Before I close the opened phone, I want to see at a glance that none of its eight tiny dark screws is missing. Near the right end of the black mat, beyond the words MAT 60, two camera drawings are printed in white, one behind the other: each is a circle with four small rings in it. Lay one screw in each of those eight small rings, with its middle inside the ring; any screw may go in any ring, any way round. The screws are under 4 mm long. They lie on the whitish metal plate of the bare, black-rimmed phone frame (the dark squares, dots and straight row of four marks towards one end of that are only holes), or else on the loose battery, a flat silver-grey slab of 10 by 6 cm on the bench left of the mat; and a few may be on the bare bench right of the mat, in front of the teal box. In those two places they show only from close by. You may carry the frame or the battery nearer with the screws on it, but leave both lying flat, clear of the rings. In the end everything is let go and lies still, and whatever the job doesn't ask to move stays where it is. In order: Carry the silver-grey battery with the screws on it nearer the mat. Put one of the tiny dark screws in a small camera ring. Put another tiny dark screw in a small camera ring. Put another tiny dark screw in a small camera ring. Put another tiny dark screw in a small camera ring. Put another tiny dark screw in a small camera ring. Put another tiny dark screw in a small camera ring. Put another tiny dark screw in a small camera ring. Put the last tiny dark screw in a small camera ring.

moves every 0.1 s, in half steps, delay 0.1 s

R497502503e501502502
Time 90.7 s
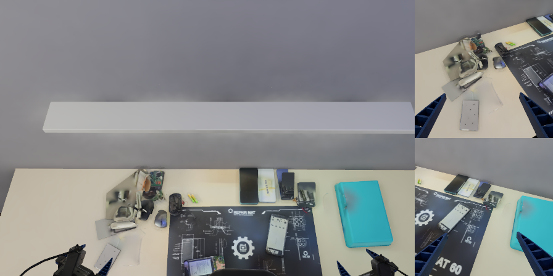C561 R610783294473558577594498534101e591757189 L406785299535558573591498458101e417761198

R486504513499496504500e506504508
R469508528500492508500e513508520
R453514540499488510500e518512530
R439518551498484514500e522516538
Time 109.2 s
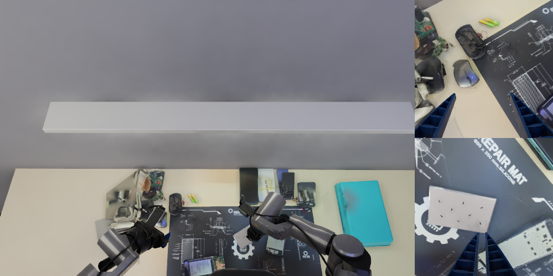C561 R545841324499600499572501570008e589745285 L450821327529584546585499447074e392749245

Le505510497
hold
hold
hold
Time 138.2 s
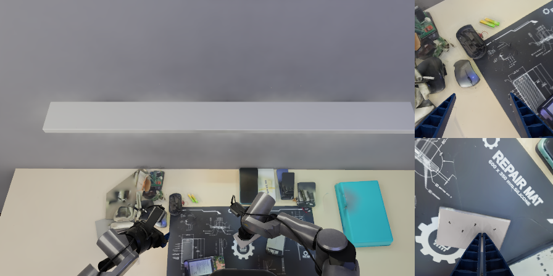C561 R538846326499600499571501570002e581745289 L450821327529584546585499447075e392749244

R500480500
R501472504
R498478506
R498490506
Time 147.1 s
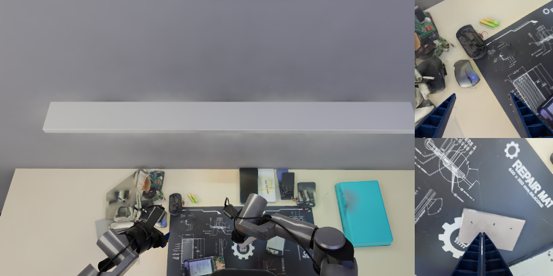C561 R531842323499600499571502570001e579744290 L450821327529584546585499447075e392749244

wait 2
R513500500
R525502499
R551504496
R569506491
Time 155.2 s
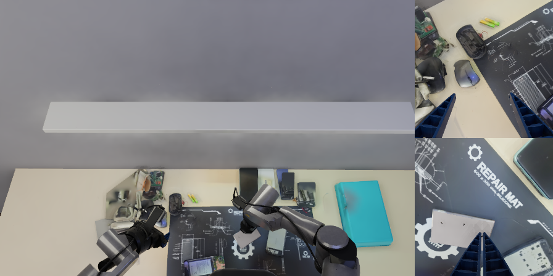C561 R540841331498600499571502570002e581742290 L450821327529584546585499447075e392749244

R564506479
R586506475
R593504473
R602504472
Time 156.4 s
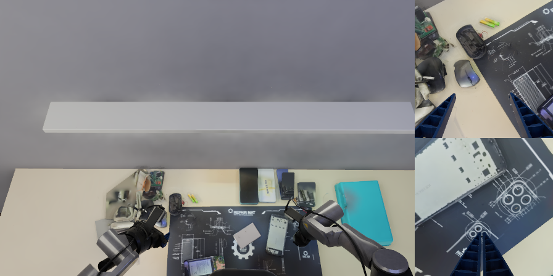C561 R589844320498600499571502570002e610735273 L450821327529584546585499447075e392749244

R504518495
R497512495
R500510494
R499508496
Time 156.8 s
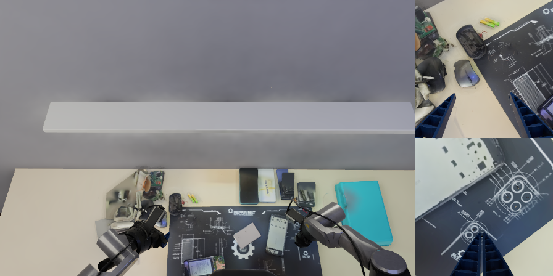C561 R590846320498600500571502570002e610736273 L450821327529584546585499447075e392749244

R499506496
R499504496
R499504496
R499504496
R501502496
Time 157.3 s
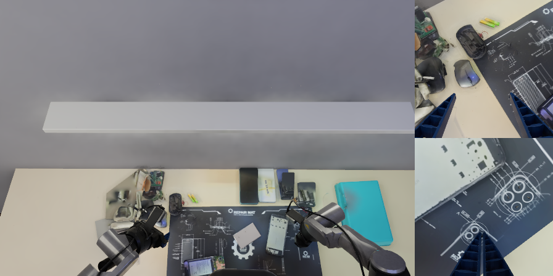C561 R590847319498600499571502570002e610736273 L450821327529584546585499447075e392749244

hold
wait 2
R501500498498500499508
R501500498498500499508
R500492500501500498506
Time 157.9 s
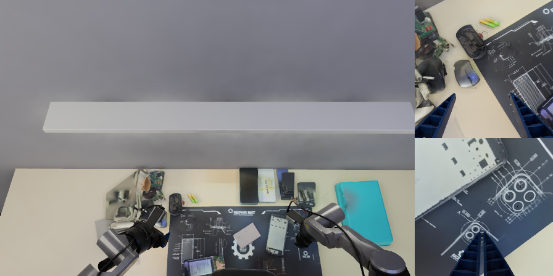C561 R590847319498600499571502570005e610736272 L450821327529584546585499447075e392749244

R499484502
R488476505
R481472509
R457478512
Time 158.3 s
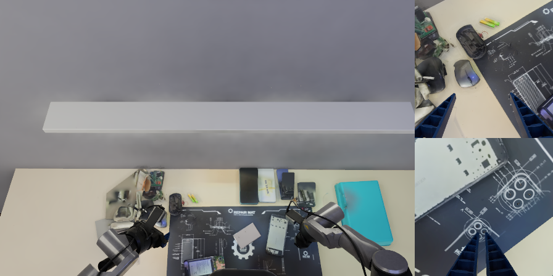C561 R589844318499600498572502570008e610735273 L450821327529584546585499447075e392749244

R442488514
R418494516
R411496518
R398496520
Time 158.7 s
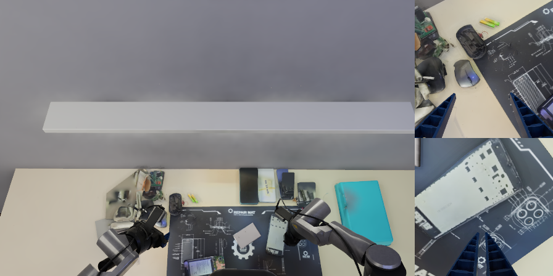C561 R577842321500600499572501569008e606736277 L450821327529584546585499447075e392749244

R394498521
R394498521
R394496521
R400496521
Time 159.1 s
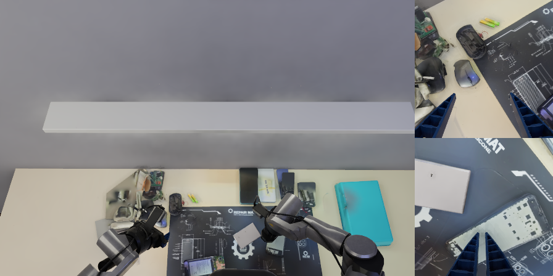C561 R556843324499600499572501570008e595740284 L450821327529584546585499447075e392749244

R405496518
R420498516
R429500515
R453504511
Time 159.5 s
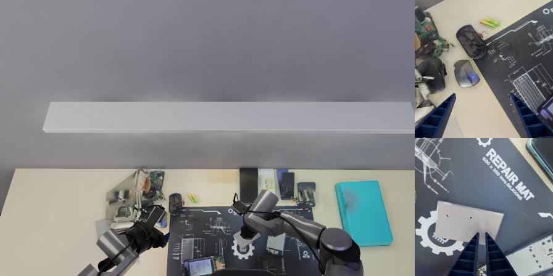C561 R538843327499600499571502570008e582743289 L450821327529584546585499447075e392749244

R467504507
R486508504
R494510505
R499506502
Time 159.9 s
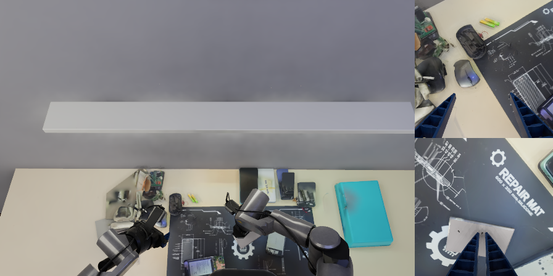C561 R533844328499600499571501570008e576745291 L450821327529584546585499447075e392749244

hold
hold
hold
R498504499
R497508497
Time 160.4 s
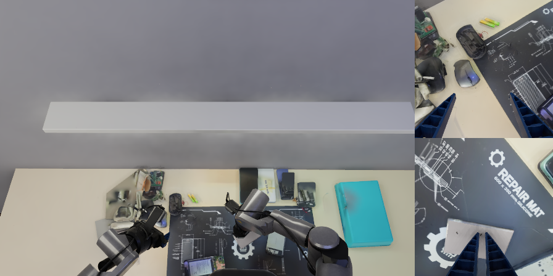C561 R533845328499600499571501570008e575745291 L450821327529584546585499447075e392749244

R499508498
R501504496
R501504498500500500495
R501504498499500502495
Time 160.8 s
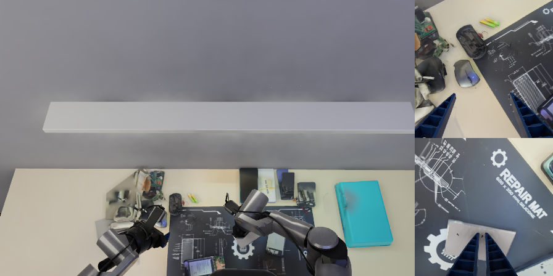C561 R533846328499600499571501570006e575746290 L450821327529584546585499447075e392749244

R499504496
R500504494
R500504494
R500504494
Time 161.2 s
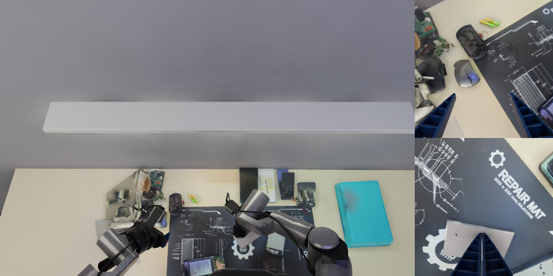C561 R533846329499600500571501570001e576745290 L450821327529584546585499447075e392749244

R499496496
R499488498
R500480500
R499472504
R499480504
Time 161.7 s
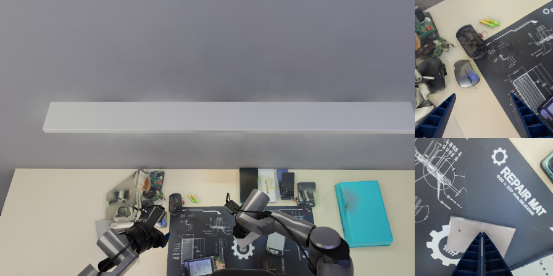C561 R533844327499600499571502570001e576745291 L450821327529584546585499447075e392749244

R498490506
R501496504
R501496504
R499496504
R499496504
R499496502
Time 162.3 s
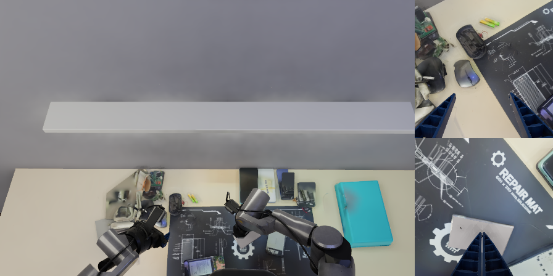C561 R533842328498600499571502570001e577744291 L450821327529584546585499447075e392749244

hold
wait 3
R511500497
R524502495
R551506488
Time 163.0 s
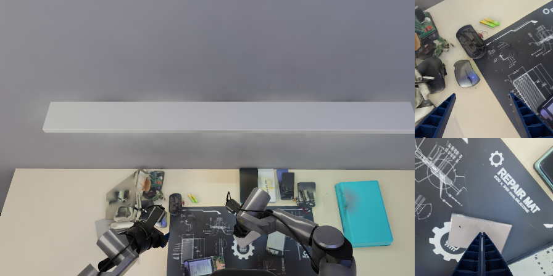C561 R534841328498600499571502570001e579743290 L450821327529584546585499447075e392749244

R568508482
R592506477
R600504473
R611504470
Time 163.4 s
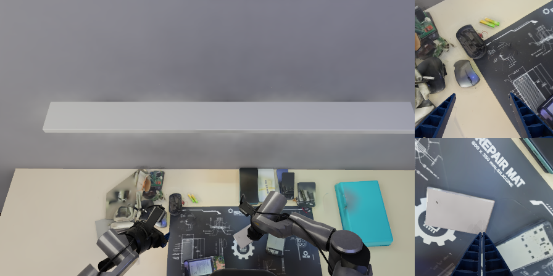C561 R549842325498600499571502570001e590741286 L450821327529584546585499447075e392749244

R612504468
R611504470
R607504471
R593506475
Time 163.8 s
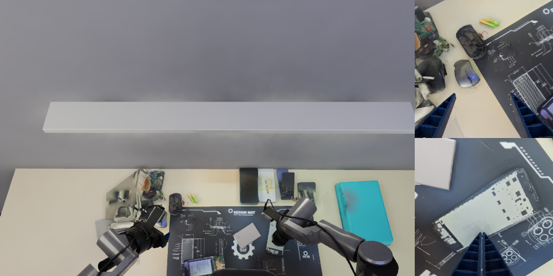C561 R571842320498600499571502571001e605737278 L450821327529584546585499447075e392749244

R584508477
R557516483
R541524487
R517524491
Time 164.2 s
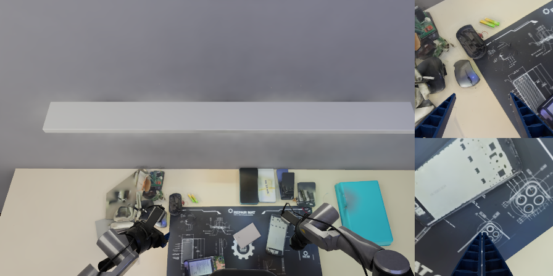C561 R585844317498600499571502570001e611734272 L450821327529584546585499447075e392749244

R509520492
R500514494
R501510496
R501508496
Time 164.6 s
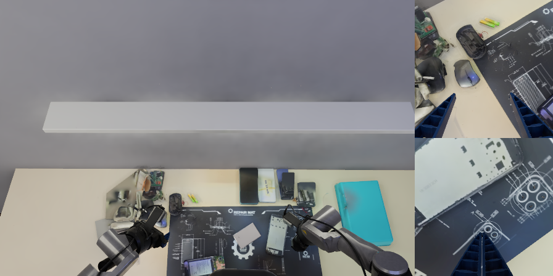C561 R587846316498600499571502570001e611736272 L450821327529584546585499447075e392749244

R501506496
R500504494
R502504494
R502504494
R501504496
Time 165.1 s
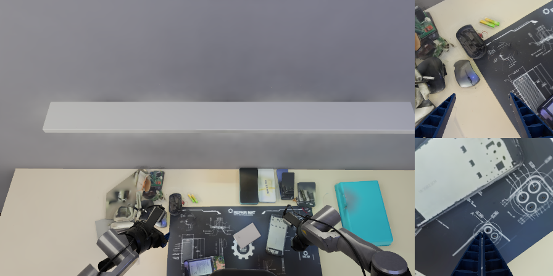C561 R586847316498600499571502570001e611736272 L450821327529584546585499447075e392749244

hold
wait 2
R501500498500500500509
R501500498500500500509
R501492498500500500506
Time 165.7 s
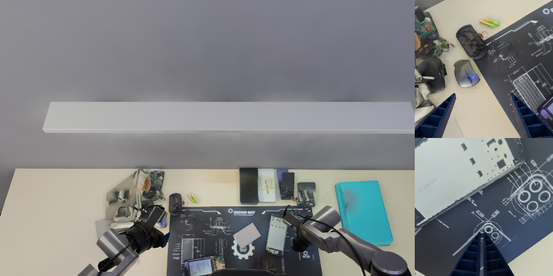C561 R587847316498600499571502570005e611736272 L450821327529584546585499447075e392749244

R502484501
R491476503
R477470508
R453478511
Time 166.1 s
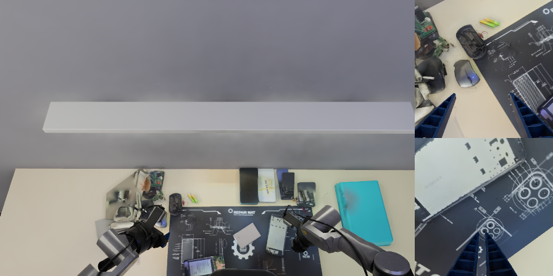C561 R586844315499600498572502570008e611735272 L450821327529584546585499447075e392749244

R438488513
R414494514
R404496514
R394496515
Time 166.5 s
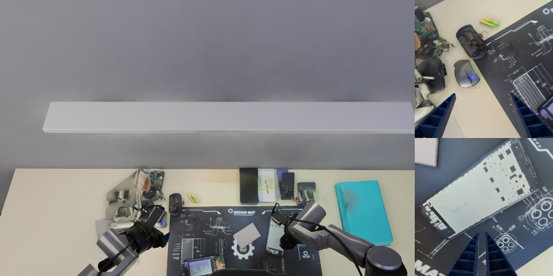C561 R573843317499600499572502569008e606736276 L450821327529584546585499447075e392749244

R389496515
R387496517
R387496517
R393498516
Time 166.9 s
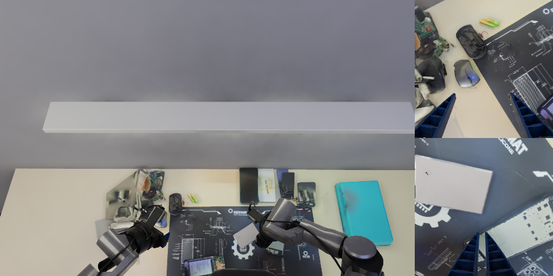C561 R551843319498600499572502570008e594741284 L450821327529584546585499447075e392749244

R399498516
R415498513
R426498511
R449502510
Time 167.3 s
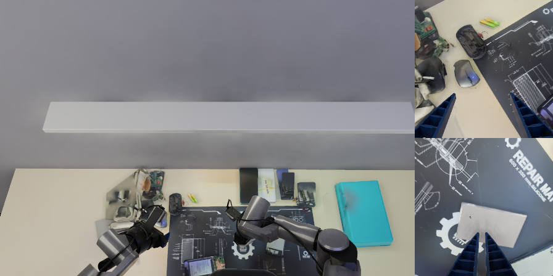C561 R532843321498600499571502570008e581745289 L450821327529584546585499447075e392749244

R466504509
R486508504
R495510503
R499506502
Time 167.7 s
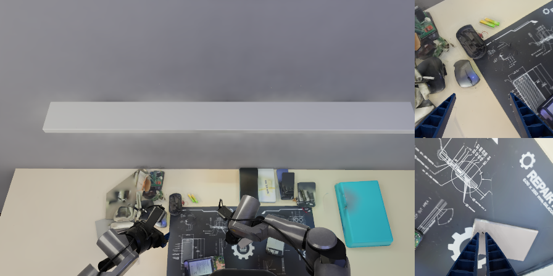C561 R526844322498600499571502570008e574746290 L450821327529584546585499447075e392749244

hold
hold
hold
R499504502
R499508502
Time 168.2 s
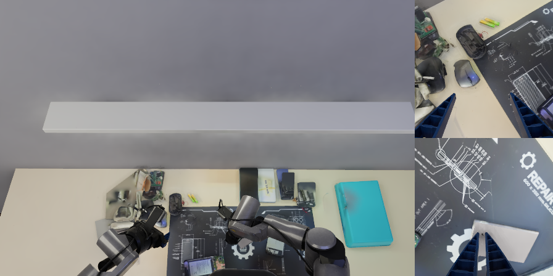C561 R526845322498600499571502570008e574747290 L450821327529584546585499447075e392749244

R501508498
R501504496
R501504496498500499495
R501504496498500499495
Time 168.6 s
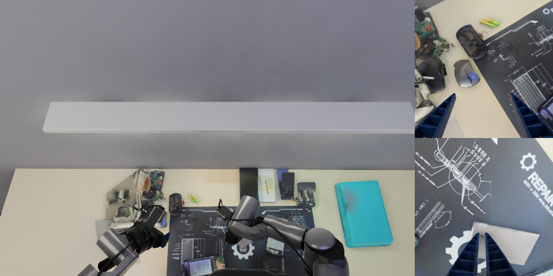C561 R526846323498600499571502570006e573747290 L450821327529584546585499447075e392749244

R497504495
R498504493
R498504493
R498504493
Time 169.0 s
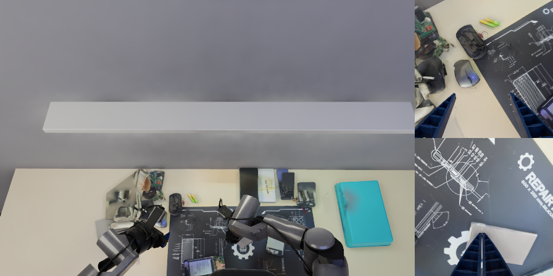C561 R526846323499600499571501570001e573747290 L450821327529584546585499447075e392749244

R497496495
R497488495
R499480498
R501472504
R499480504
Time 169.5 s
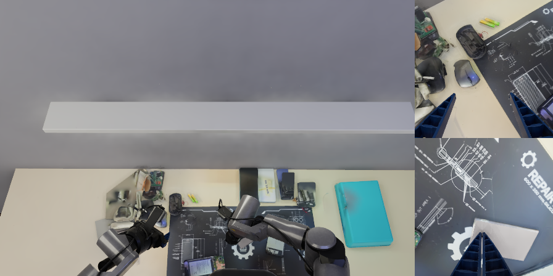C561 R526843322499600498571502570001e574746290 L450821327529584546585499447075e392749244

R499490504
R499496502
R499496504
R499496504
hold
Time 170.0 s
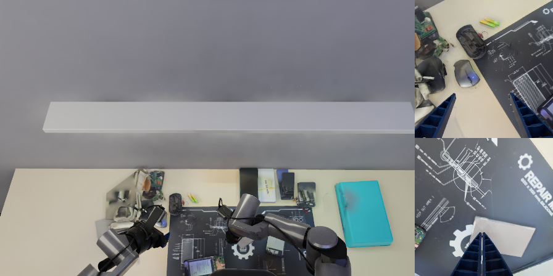C561 R526842322499600498571502570001e575745291 L450821327529584546585499447075e392749244

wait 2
R513500500
R523502499
R546504493
R562506489
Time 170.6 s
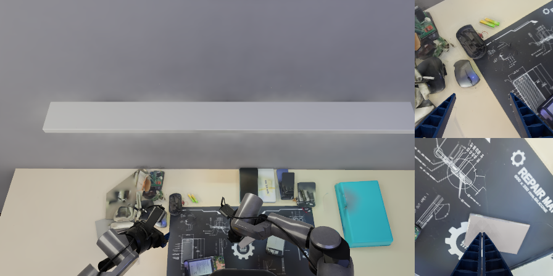C561 R529841323499600499571502570001e578744290 L450821327529584546585499447075e392749244

R585506487
R596504485
R609504482
R613504483
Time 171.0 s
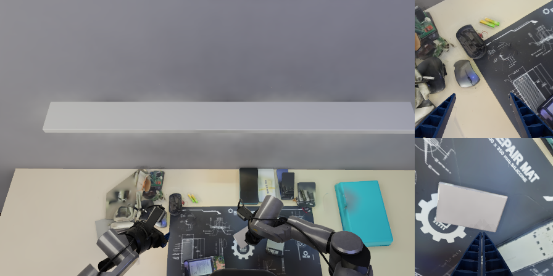C561 R546842321499600499571502570001e591742286 L450821327529584546585499447075e392749244

R618504483
R618502483
R611502483
R605502485
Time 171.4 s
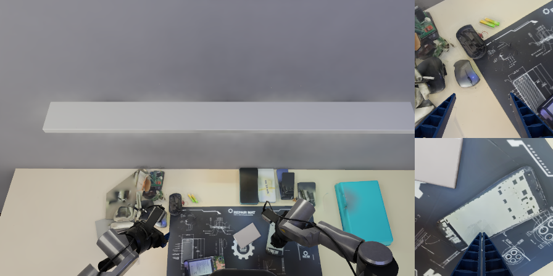C561 R570842318498600499571502571001e605737278 L450821327529584546585499447075e392749244

R587506486
R579510488
R555518489
R540522493
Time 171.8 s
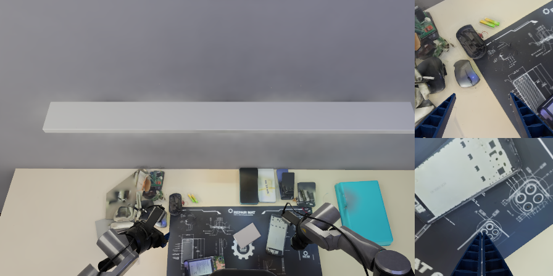C561 R587843316498600499571502571001e611734272 L450821327529584546585499447075e392749244

R516522494
R504518495
R495514494
R499510496
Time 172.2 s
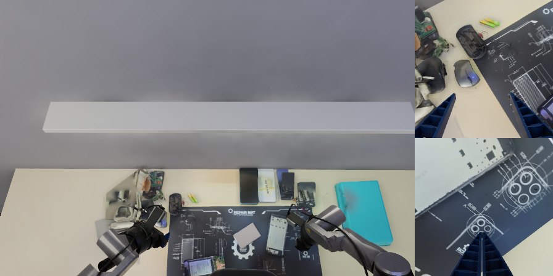C561 R590846316498600499571502570001e612735271 L450821327529584546585499447075e392749244

R499508496
R499506496
R499504496
R501504496
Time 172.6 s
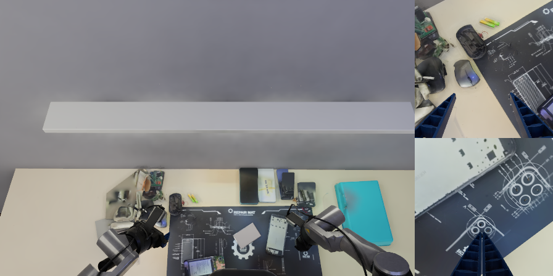C561 R590847316498600499571502570001e611736271 L450821327529584546585499447075e392749244

R501504496
R499502496
hold
hold
hold
